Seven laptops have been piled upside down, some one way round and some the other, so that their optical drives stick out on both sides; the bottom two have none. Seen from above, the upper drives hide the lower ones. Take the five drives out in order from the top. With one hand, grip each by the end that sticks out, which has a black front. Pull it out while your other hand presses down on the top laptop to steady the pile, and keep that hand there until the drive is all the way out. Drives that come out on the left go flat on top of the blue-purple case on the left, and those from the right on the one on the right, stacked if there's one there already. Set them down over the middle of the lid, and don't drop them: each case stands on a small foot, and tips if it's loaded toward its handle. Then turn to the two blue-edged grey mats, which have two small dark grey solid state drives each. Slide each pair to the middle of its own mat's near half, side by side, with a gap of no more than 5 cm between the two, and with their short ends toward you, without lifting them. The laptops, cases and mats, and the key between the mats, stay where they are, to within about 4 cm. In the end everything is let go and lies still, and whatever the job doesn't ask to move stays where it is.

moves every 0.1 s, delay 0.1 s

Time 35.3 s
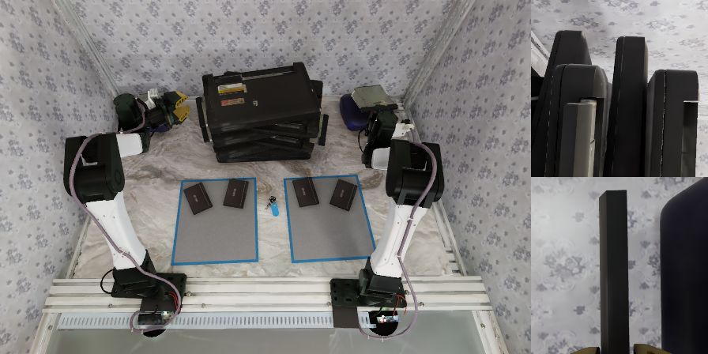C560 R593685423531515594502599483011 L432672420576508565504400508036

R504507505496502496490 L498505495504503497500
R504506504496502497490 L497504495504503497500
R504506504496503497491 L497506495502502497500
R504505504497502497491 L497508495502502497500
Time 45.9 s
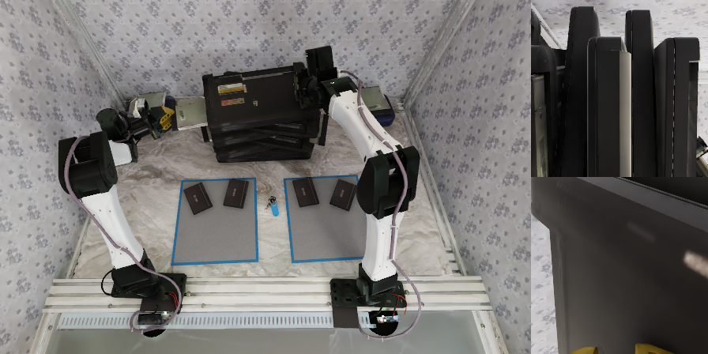C560 R519656420477560576520580443012 L418677412583501555500400501011

R509561479479502496500 L461497492499496499490
R509561479479502496500 L460495494500491499490
R508561478479502496500 L468495496500491499490
R508561478479502496500 L473494499501486500490
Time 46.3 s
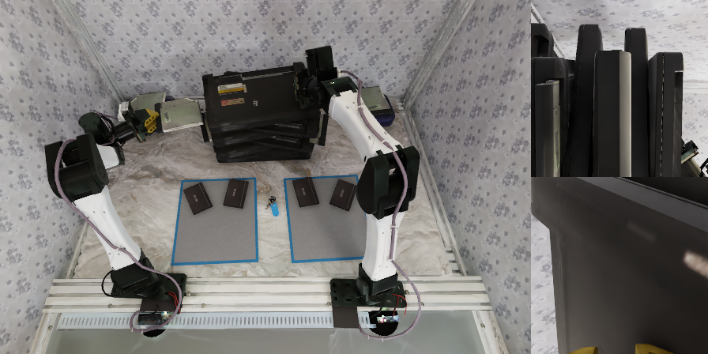C560 R519656420477560576520580443012 L408677410581501559499400502011

R509561479479502496500 L479490503502480500490
R509561479479502496500 L481486507503475501490
R509561479479502496500 L479479510505471503490
R508561479479502496500 L478475513507469504490
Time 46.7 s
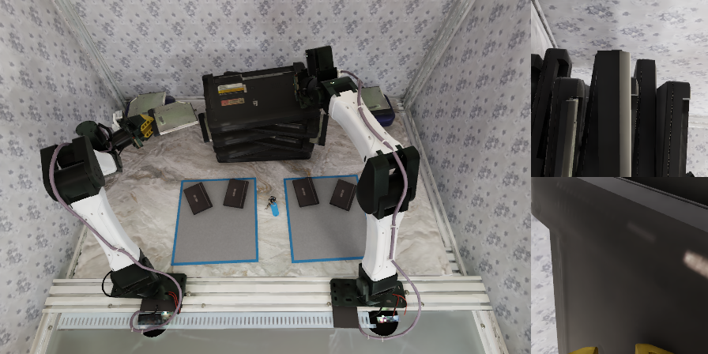C560 R519656420477560576520580443012 L401681409570503571496400508011

R508561478479502496500 L478477514507468504490
R508546481482502497500 L481479513506471504490
R507531483484502498500 L482479512507473504490
R506517485486502499500 L482476510507475504490
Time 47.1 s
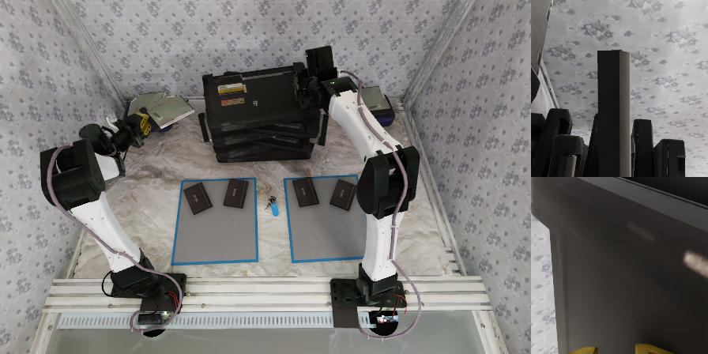C560 R519656420477560576520580443012 L398680412552505586496400509011

R505502489489502500500 L482475509508476504490
R504487493494502501500 L482474508508477504490
R503474497498502502500 L483474507508477504490
R513472493501500504500 L482473507508475504490
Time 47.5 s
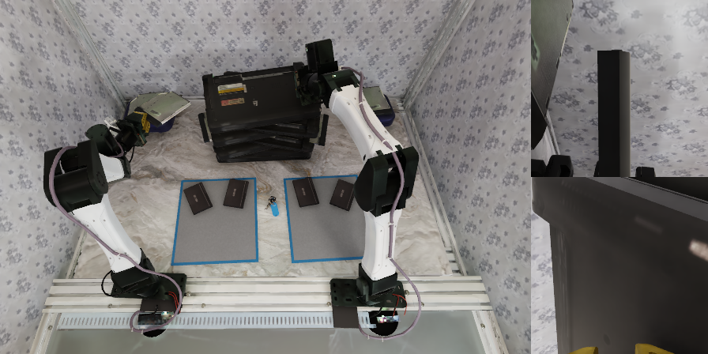C560 R519652419477563574521577440012 L395681415531508595496401510011

R523476489503497506500 L481471506508474504490
R525488486501496505500 L482470505509477504490
R534480482506493507510 L481471504509477503490
R537467480513490509510 L481472503508477503490
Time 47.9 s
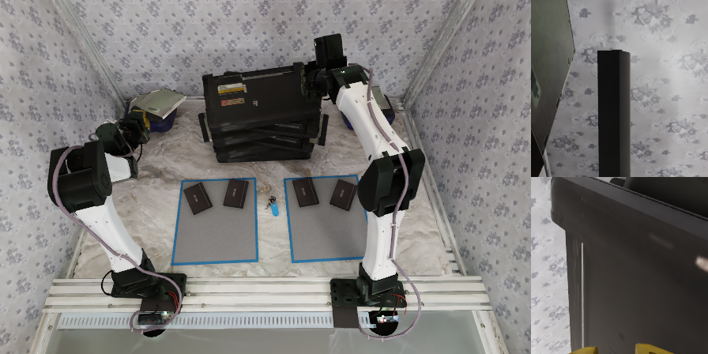C560 R524650418476563574520578440014 L392681417512509599497400509011

R538464476516487510506 L482472503508477503490
R537462477518485511508 L482471502508477503491
R534465479519484511508 L481470502508476503491
R529470478518483510500 L480469502509477503490
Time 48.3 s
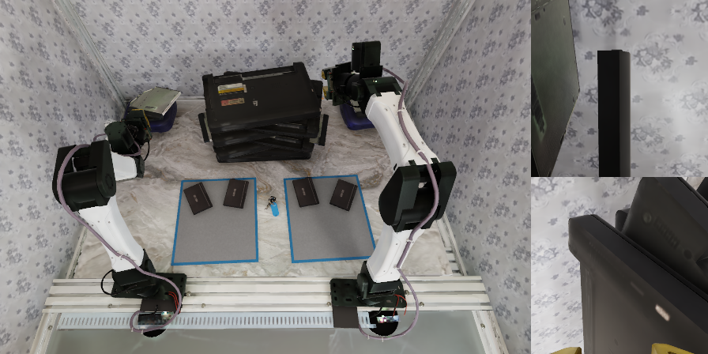C560 R538646413468556576517583446025 L391682418496510599498401510011

R527480477519481511506 L481469502509479503491
R525487475521479511506 L482468503509481502490
R516488478519481509500 L484467503509485502490
R506496481519482508500 L486467505510487502490
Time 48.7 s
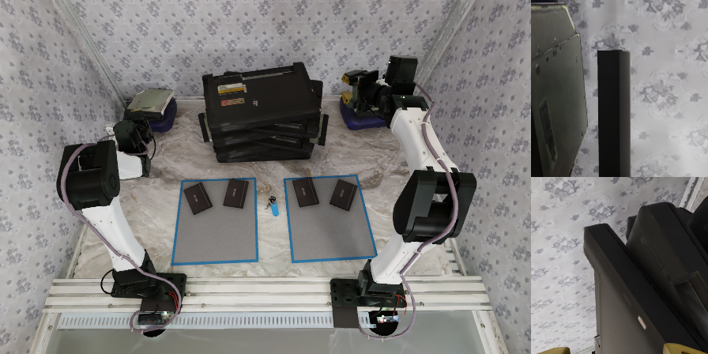C560 R551647409455543578513590458034 L388683418479512597498401512011

R498502484520482508500 L487468505510488502491
R496511483519483508500 L489469505510488502491
R496515486518485507500 L490475505508489501491
R498518491517487507500 L490481505506490501491
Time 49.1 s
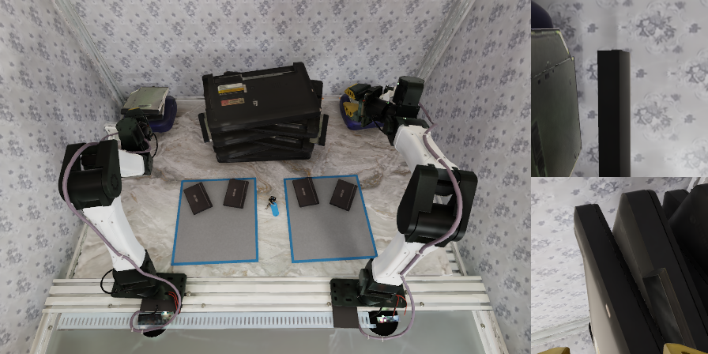C560 R555655406442529576510595471034 L386681419469511595499401511011

R495527493514488507500 L490485505504490500491
R495537493511488508500 L491491505503491500491
R496539492510489508500 L492496505502492499491
R498533491511489507500 L493499505501493499491
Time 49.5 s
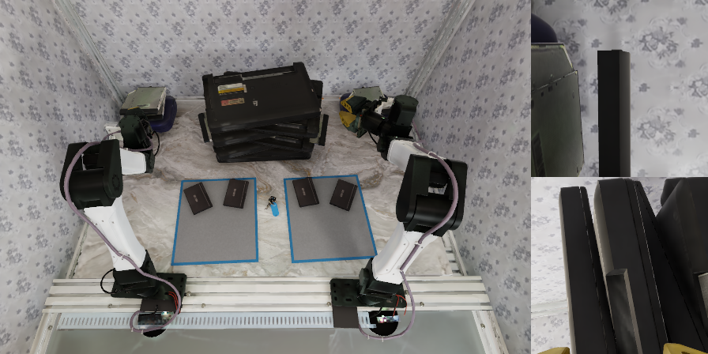C560 R553667406434518573508598483034 L385682419464513592499401514011

R498519490509491506500 L493498505502494499491
R499512489509492505500 L493498505502495499491
R499509489508493504500 L494496505503496499491
R500515488506493504500 L495495506504496498491
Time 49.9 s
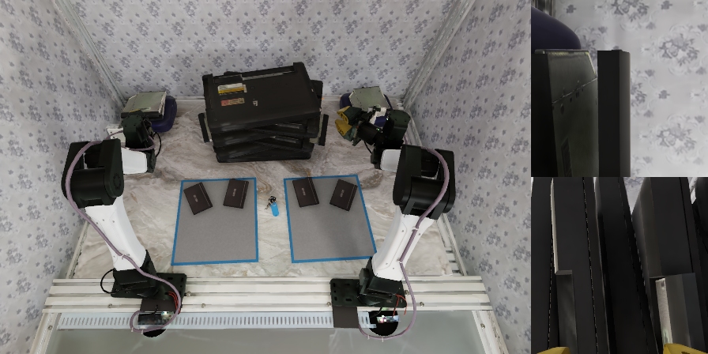C560 R553676406429509570504600492034 L384685419461518590498402519011

R500519488502494505500 L495494506504496498491
R500518487501494505500 L495493506505496498491
R500513487500495504500 L495492506505497499491
R501511487500495503500 L495493506504497499491
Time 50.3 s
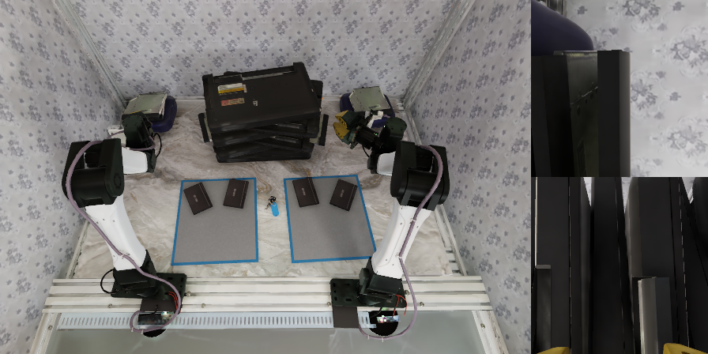C560 R552680406427504568503600497034 L384687419461520590497402521011

R502512488499496503500 L495494506504497499491
R502515488499496504500 L495496506504497499491
R502516489498496504500 L495497505503497499491
R502513488497496503500 L495497505503497499491
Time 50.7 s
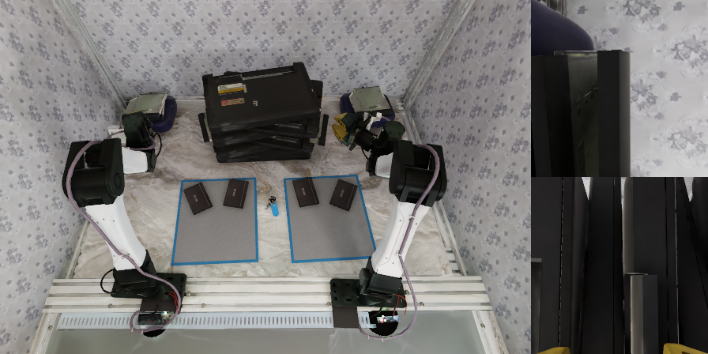C560 R552683406425501567502600500034 L384687419461520590497402521011

R502507489497497503500 L495496504503497499491
R503504489498497502500 L495496505503497499491
R503505489497497502500 L495496504503497499491
R503506489497498502500 L496496504503497499491
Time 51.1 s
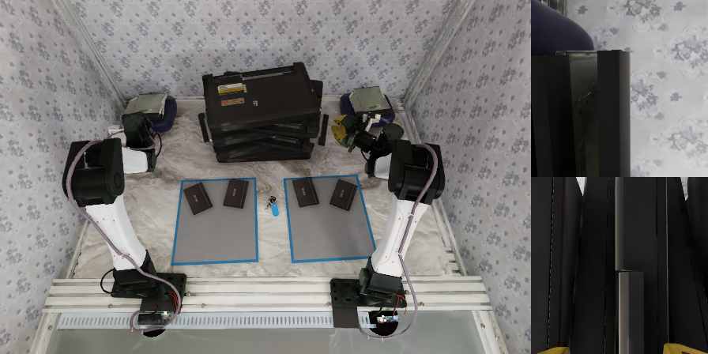C560 R552684406425500566501600501034 L384687419461520590497402521011

R503506490496498502500 L496496503503497499491
R503506491496498502500 L497496502503498499491
R501503494497498502500 L498495502503498500491
R499501496 L499495501
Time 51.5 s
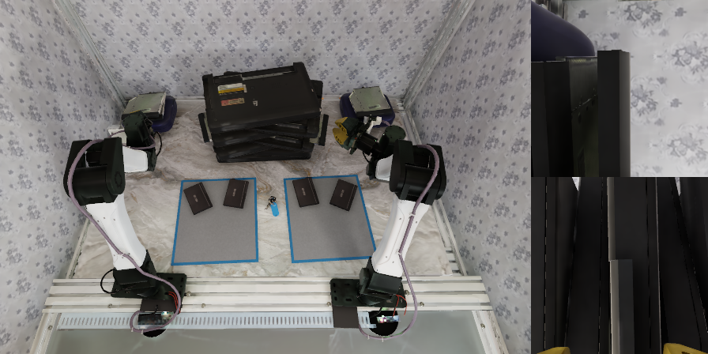C560 R553685404424501565500600499034 L383687420459520589496402520011

R499501498 L499495501
L500495501
L501495501
L501495501
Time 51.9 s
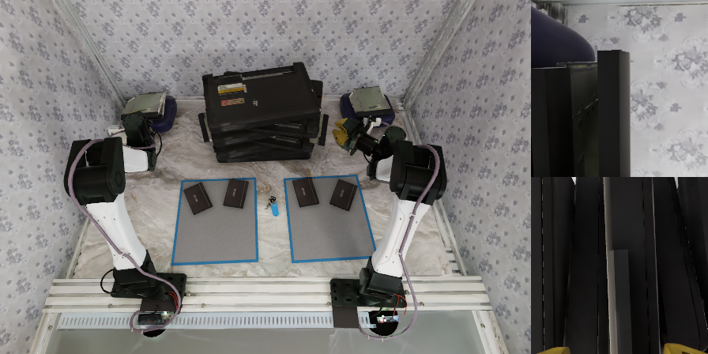C560 R552685403423501564499600497034 L383688420458520589496402520011

L501495501
L501496501
L501497501
hold
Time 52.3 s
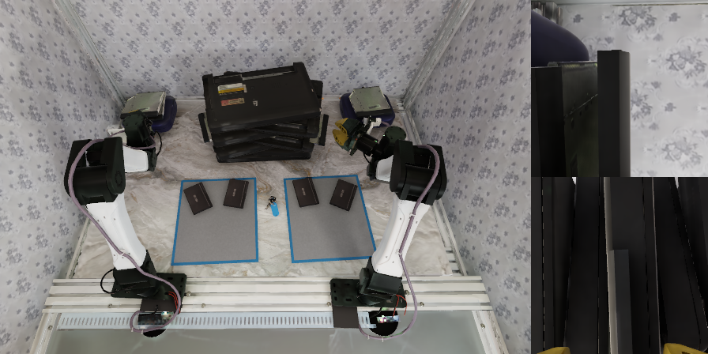C560 R552685403423501564499600497034 L383687420458518589496402518011

hold
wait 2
L501501499494501497514
L501502498489501495509
L501502498483501492514
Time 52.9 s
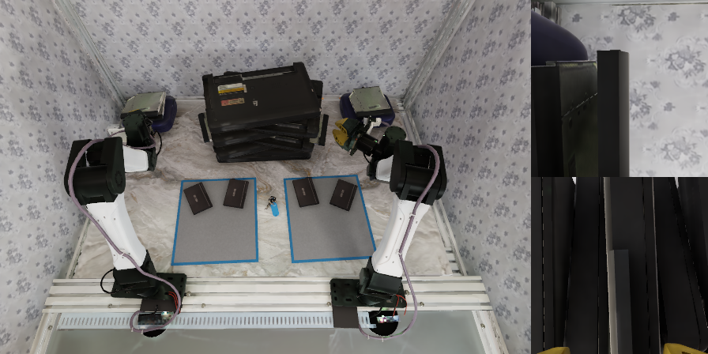C560 R552685403423501564499600497034 L383687420458520589495402519017

L501499496479500490506
L501494495477501489514
L501495494476501488510
L502503491473501488517
